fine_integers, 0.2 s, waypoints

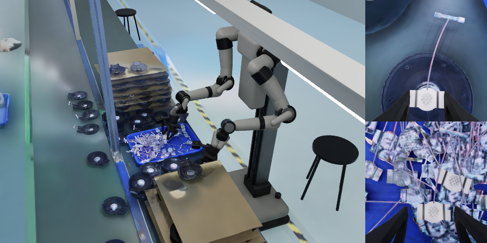R 526 -33 38, 43 9 -90, 18 -98 -1, 55. L 412 249 31, 39 -20 -90, -44 -90 1, 38. Base. Camera 969 1531 1245, -27 -78 -56, -94 33 0
52601,-3308,3842,-30022,-2638,-6969,5452,41198,24873,3074,28836,-6634,6610,3798,0,0,0

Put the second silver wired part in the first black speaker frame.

52632,-3452,3594,-30066,-2602,-7001,5574,41234,24989,2866,28842,-6659,6646,0,1,13,5
